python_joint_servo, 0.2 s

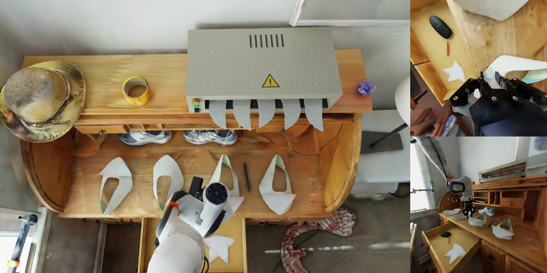R joints -16 15 0 -140 6 157 77, 479 -131 223, 4 3 -100, 99 -14 3, 40. Camera 335 -145 1435, 34 8 -94, 16 -99 -2
arm.servo_j([-0.272, 0.258, 0.006, -2.435, 0.105, 2.743, 1.340])
arm.gripper.move(0.040)

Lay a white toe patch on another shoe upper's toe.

arm.servo_j([-0.247, 0.327, 0.002, -2.391, 0.096, 2.783, 1.387])
arm.gripper.move(0.000)
